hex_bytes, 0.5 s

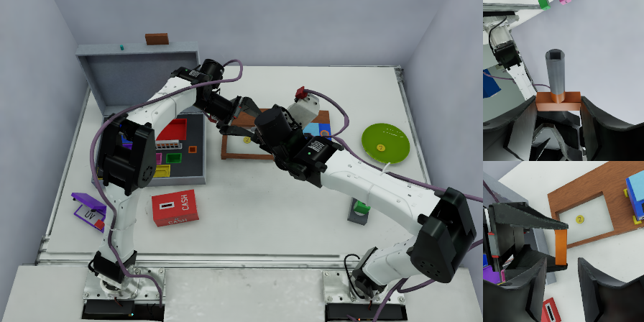R 63 729 492, -6 52 85, 84 49 -23, 34. L 48 754 521, 84 49 -24, 44 -35 83, 46. Camera 976, 0 87 49, 100 0 0

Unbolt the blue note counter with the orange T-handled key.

8057E08AF7F28008049E17FA8017FE8008008009EB
